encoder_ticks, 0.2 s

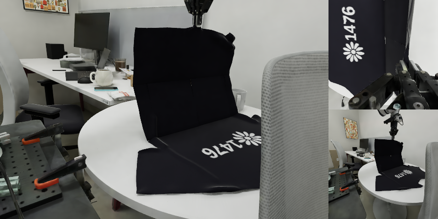R joints -2 19 5 -88 -4 109 8, 667 27 386, 2 -3 -100, 5 100 -3, 9. Camera 81 -541 345, 60 73 -33, 79 -61 6
2030,2260,2110,1047,2000,3284,2141,9

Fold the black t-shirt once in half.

2014,2239,2114,1033,2026,3261,2099,0
